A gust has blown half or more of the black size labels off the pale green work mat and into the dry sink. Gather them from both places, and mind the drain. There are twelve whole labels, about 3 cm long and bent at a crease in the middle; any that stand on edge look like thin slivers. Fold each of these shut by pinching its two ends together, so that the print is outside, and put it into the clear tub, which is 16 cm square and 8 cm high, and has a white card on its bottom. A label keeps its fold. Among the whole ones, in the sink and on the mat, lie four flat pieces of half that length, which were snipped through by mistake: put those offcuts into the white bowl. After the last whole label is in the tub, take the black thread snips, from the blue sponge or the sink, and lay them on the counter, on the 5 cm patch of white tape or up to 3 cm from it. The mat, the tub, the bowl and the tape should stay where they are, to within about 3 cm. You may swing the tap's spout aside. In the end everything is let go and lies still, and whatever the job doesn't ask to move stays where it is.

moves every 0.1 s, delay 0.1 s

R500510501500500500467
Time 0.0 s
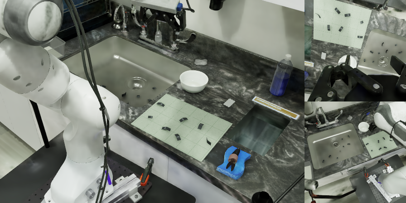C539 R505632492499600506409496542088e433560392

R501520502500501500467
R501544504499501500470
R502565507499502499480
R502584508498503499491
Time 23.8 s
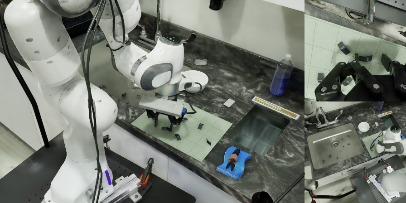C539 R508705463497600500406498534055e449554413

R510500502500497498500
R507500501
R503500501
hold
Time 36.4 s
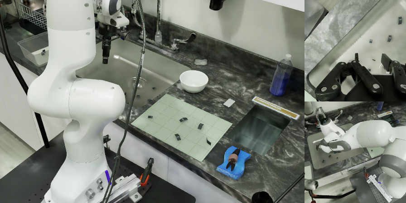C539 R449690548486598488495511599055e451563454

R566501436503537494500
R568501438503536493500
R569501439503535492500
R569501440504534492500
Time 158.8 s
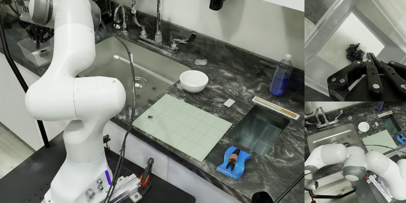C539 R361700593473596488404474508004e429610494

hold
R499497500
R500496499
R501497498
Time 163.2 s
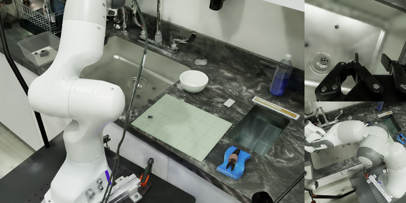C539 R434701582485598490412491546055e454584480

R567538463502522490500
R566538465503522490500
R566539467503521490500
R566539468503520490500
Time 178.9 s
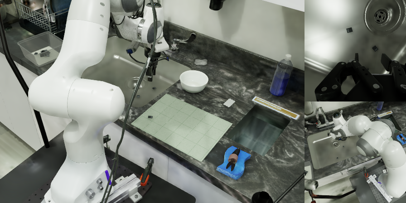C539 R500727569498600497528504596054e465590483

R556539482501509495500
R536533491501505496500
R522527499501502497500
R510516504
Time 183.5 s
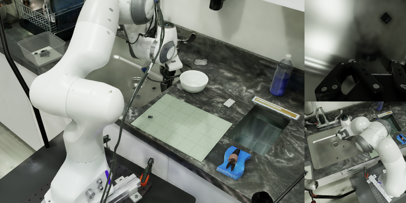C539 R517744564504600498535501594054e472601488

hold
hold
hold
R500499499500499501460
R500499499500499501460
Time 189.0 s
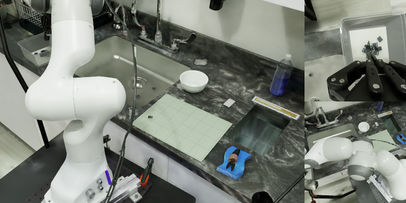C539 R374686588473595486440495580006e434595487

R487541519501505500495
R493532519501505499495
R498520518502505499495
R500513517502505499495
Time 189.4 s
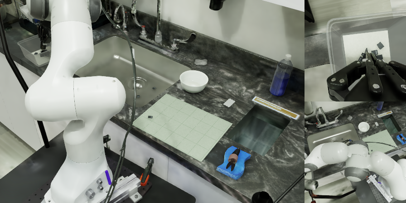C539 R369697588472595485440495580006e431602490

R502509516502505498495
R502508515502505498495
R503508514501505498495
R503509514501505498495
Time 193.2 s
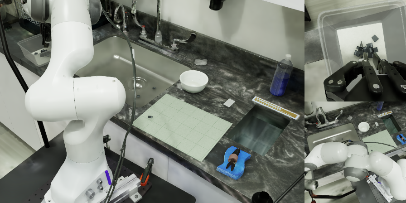C539 R371694593473596489444494583019e431603491

R556458498500495500522
R571467498501490500522
R584483496502484499518
R590495496502479498508
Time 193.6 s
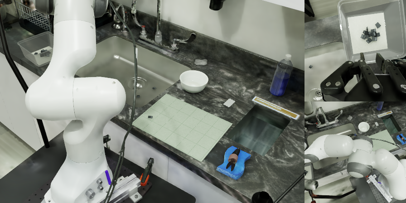C539 R391681595475596489440493580041e439595488

R580519483503473497500
R568538472504469496500
R552555460504466496500
R541564453505465496500
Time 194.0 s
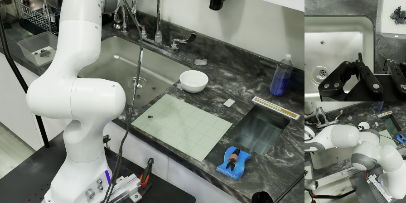C539 R413686592480597486424493564041e447591486

R536567450505465496500
R535566448505465497500
R535564449504466497500
R536562450504468498500
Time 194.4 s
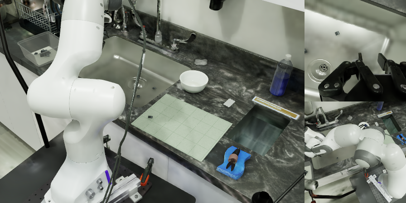C539 R426708578489598483407496536041e451587484

R535560454503471499500
R534559456503474499500
R527553466503481500500
R520550475503487500500
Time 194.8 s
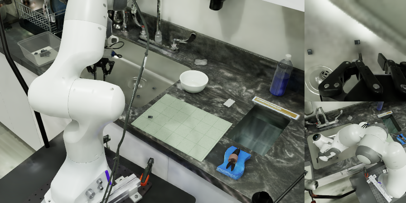C539 R439730560497598482400498508041e455587483

R509540488503491501500
R502532498503494501500
R497520506503496501500
R496512511503497501500
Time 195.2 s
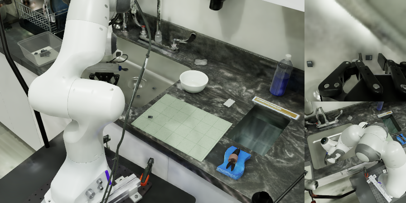C539 R443739553498598482400498503041e457589484

R496506513503497501500
R497504514503497501500
R497504513502497501500
R497504513502497501500
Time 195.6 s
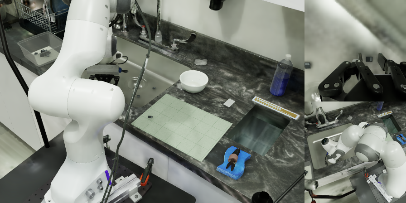C539 R442740553498598483400498502041e457590485

R497504512
R497504511
R497504508
R497503505
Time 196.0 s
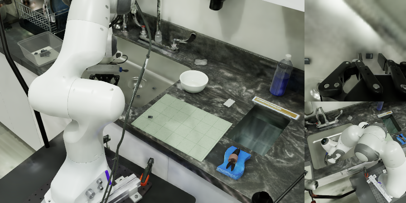C539 R442740556498599484400498500041e457591485

R498501502
hold
hold
R501498498
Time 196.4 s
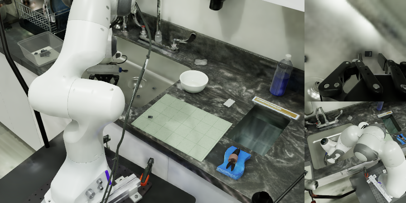C539 R441741557497599485400497500041e458592486

R501498498
R501498498
R500498497
R500499497
R500499497
R500499497
R500499497
R500499497
R500499498
R501499498
R501499499
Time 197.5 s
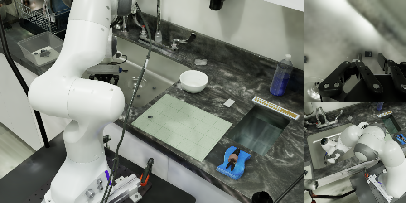C539 R442741557497599484400497500041e458592486

R500502497
R500506496
R500508495
R500509495
R500508497
R501507500
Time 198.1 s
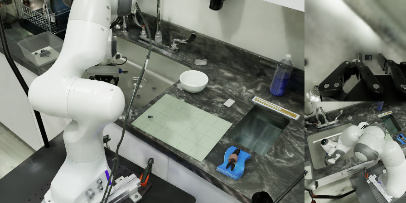C539 R441743554497598482400497499041e458592486

R501506502
R501505504
R501505504
R501505504
R501505503
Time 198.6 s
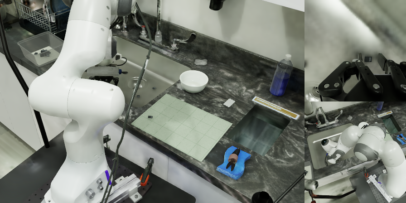C539 R441743554497598483400497499041e458592486

R501505502
R501503502
R500501501
hold
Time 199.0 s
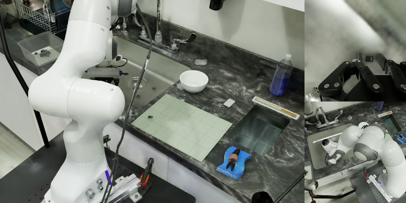C539 R442744555497599484400497500041e458593487

hold
hold
hold
hold
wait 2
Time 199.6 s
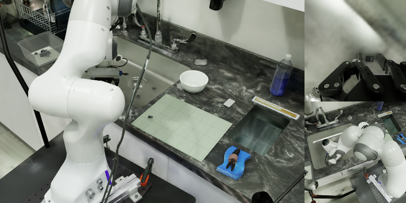C539 R442744555497599484400497500041e458593487

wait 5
R501499501500500499460
R501499500500500499460
R501500500500500499464
R501500499500500500474
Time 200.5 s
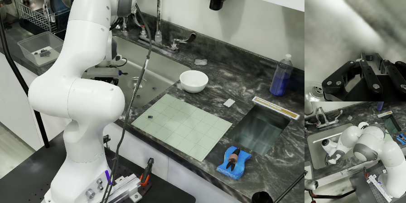C539 R441744555497599484400497500021e458593487

R501499499500500500485
R501499499500500500485
R500499499500500500485
R500500499
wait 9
R500492499
R501484499
R509467497500501500490
R518452493500503500490
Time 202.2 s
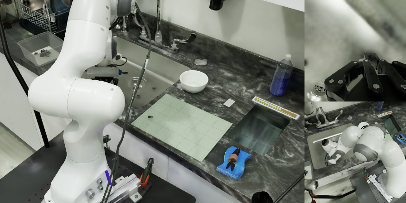C539 R442743556498599485400498500015e458591486

R539443486500509499490
R557440479500515499490
R571442473501522499490
R577445469502526499490
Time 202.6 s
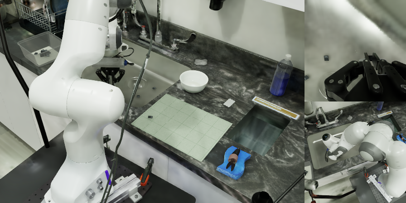C539 R453729555500599487400501508015e459582478

R577447468503530498490
R573448468503532498490
R570448470503534498490
R569449472504535499490
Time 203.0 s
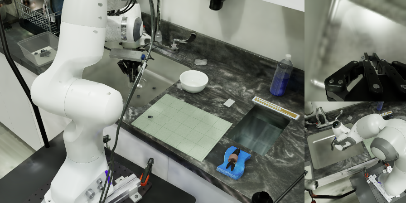C539 R479714547501600490407504536015e463571465

R569449474504535500490
R570450474504535500490
R570451475504534500490
R570453476505532501490
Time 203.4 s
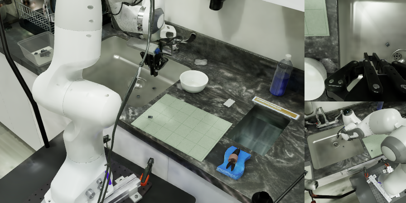C539 R502699540502600495425505566015e464565454

R573461477504529501490
R576469479504527502490
R574491483503519502490
R570511487502513503490
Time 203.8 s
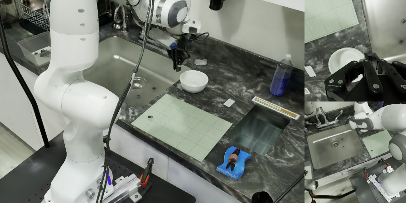C539 R526687531503600499447503585015e466562447

R547536495501506503490
R528554504501502504490
R513554512501499503490
R506547515501498503490
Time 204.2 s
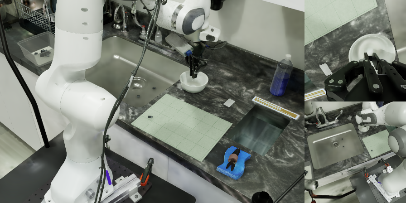C539 R539694524502600498456502590015e472564449

R505530515502498502514
R505516516502498502510
R505506515503498502510
R504503514503498502500
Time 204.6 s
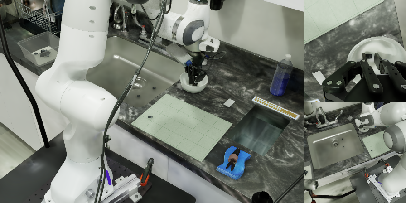C539 R540703525502600497456503590025e475568454

R503503513503498502500
R502504512502498502500
R503504510
R503505507
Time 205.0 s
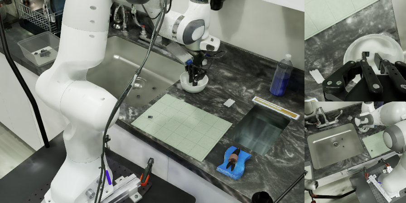C539 R540702527501600499455501589025e476569455

R503504503
R502502500
hold
R500498499
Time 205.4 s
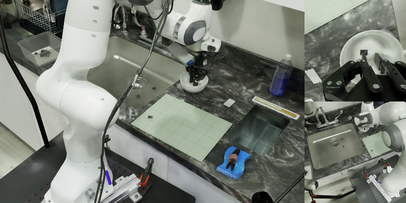C539 R541704528500600500455500589025e477570456

R498498499
R498498499
R498498499
R498498498
R499498498
R499498498
R499498498
R499498498
R499498498
R499498498
R499499498
R499499498
R499500498
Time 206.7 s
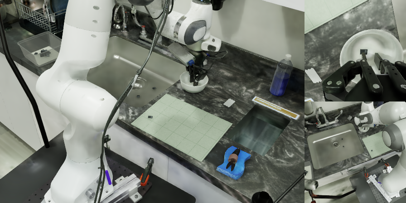C539 R541703529500600500454500589025e477570456

hold
hold
hold
hold
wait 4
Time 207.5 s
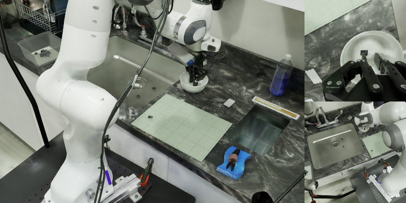C539 R541703528500600499454500589025e477569455

hold
R501490501
R501481501
R496461505
R492443509
R476450529
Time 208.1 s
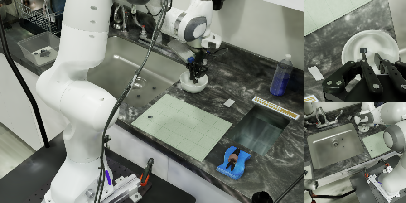C539 R540698528500600500455500589025e475568453

R460464549500500499500
R448491564500499498515
R444513571499498497515
R451538567498498497512
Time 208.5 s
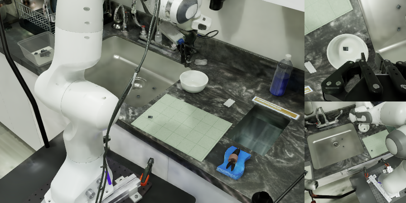C539 R526686542500600502454498589039e469566453

R460556565498499496500
R469569563499499496500
R472576563500500496500
R472578563500500497500
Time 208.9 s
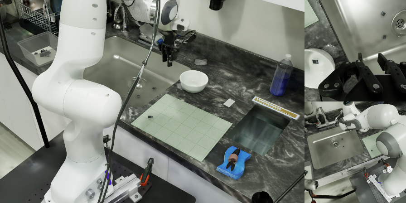C539 R513698555502600500453501588040e468571463

R471577564
R474579559
R478581554
R489578541
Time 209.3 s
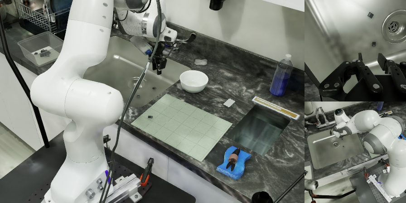C539 R502718569503600500453501588040e469584477

R498575530
R504560521
R507546516501499497500
R506529514501499497500
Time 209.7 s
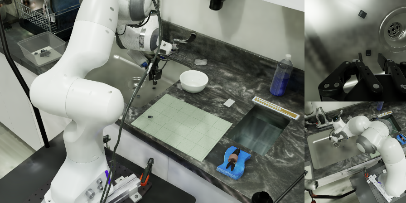C539 R499736574503600499453502588040e470597486

R506517513501499497500
R505511511
R504509510
R504510508
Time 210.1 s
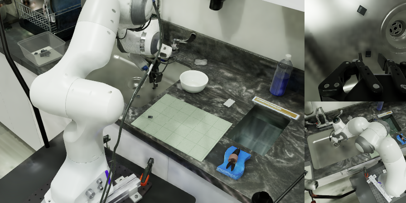C539 R499740576503600500452501588040e470601488

R503510507
R502510506
R501508505
R501505504
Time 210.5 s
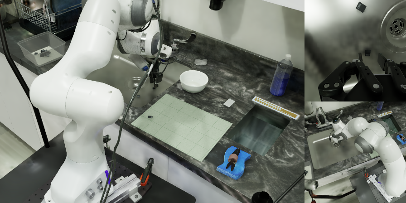C539 R500742577505600500452502588040e470602489

R501502502
hold
R501497499
R500497499
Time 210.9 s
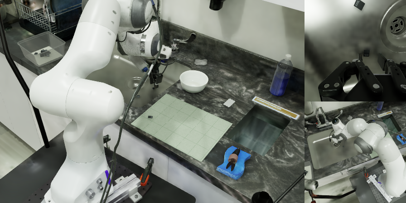C539 R500743578505600500452502588040e470604490

R499498498
R499498498
R499498498
R499498498
R499498498
R499498498
R499498498
R499498498
R499498498
R499498498
R499499497
R499499497
R498500497
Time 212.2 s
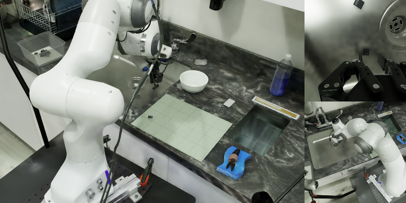C539 R500742578506600501452502588040e470604490

R499500497
hold
hold
hold
